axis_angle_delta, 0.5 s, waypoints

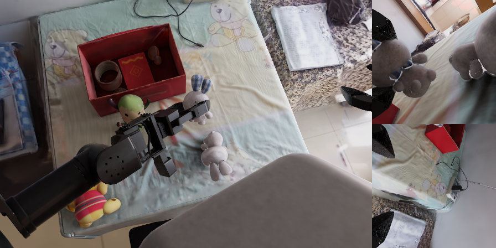R 377 -441 231, 75 33 -58, 39 -92 -1, 92. L 457 -81 92, 42 -80 -44, 42 59 -69, 65. Camera 150 38 868, 31 -8 -95, -25 -97 0

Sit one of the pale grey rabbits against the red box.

left position: 2.1 0.2 -1.1; rotation: 0.30 0.52 -0.80 2.3; gripper: 2.5
